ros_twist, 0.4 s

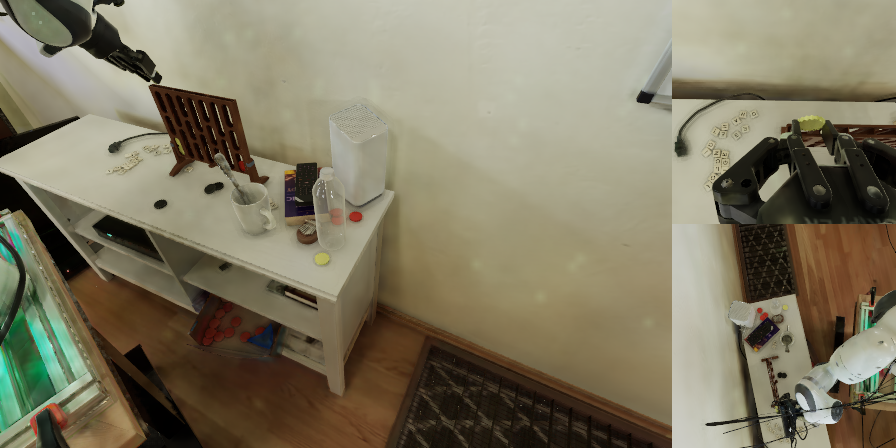R 460 322 272, 57 19 -80, 32 -95 0, 30. Camera 182 -577 570, 50 52 -70, 69 -72 -4

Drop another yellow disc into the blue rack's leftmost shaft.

twist: {linear: {x: -0.001, y: 0.000, z: -0.020}, angular: {x: 0.00, y: 0.00, z: 0.00}}
gripper: {position: 0.000}
